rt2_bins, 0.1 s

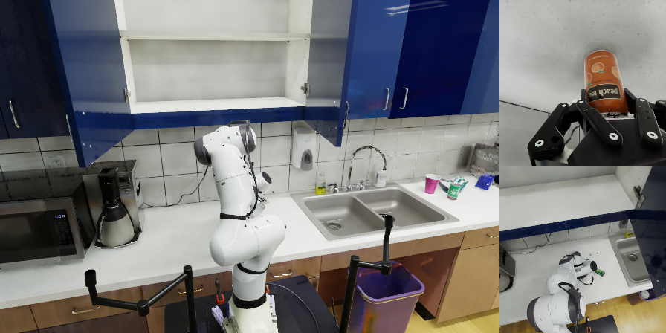R 602 -56 73, 41 47 -78, -77 64 -1, 56. Camera -732 202 886, 90 -25 -36, -27 -96 0

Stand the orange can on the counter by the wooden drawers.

0 128 128 128 128 128 128 207
